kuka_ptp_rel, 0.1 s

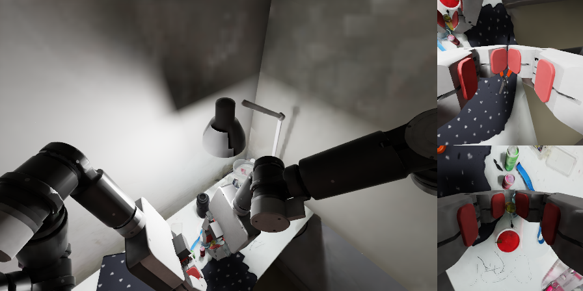R joints -9 109 136 65 106 -33 141, 314 15 40, -2 28 -96, 89 43 11, 16. L joints -112 -115 155 -125 -38 131 -37, 183 36 165, -17 -38 -91, -88 -36 31, 7. Torso joints 117. Base. Camera 77 -1 757, 69 -2 -72, -1 -100 1

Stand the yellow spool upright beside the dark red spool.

R: PTP_REL {A1 -0.15, A2 0.06, A3 0.00, A4 -0.11, A5 -0.04, A6 0.00, A7 0.00}
L: GRIP(6.0)
